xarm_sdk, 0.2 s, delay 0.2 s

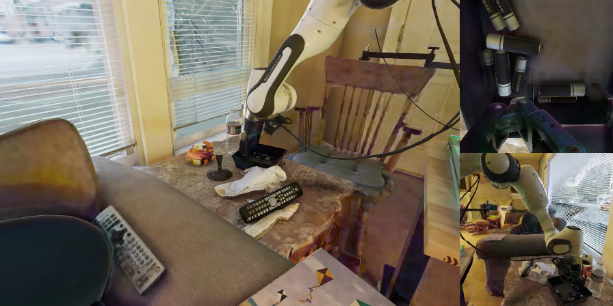R 693 -43 29, 14 -1 -99, -8 100 -2, 63. Camera 219 780 476, 51 -75 -42, -82 -57 1
arm.set_servo_cartesian([693.2, -42.9, 29.1, -178.9, 8.0, -175.1])
arm.set_gripper_position(609)

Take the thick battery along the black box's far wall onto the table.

arm.set_servo_cartesian([694.5, -41.1, 19.1, -179.9, 10.0, -173.9])
